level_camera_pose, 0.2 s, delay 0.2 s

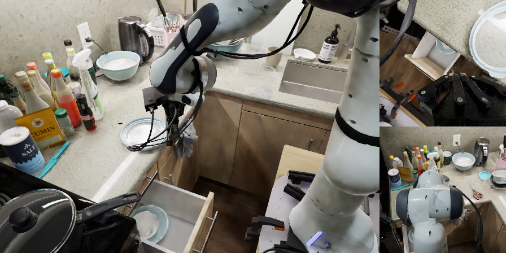R -70 605 629, -16 96 -22, -21 18 96, 0. Camera 674, 0 65 76, 100 0 0
R482651407484596478479518596000

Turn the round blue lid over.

R472653424478595476497524597000
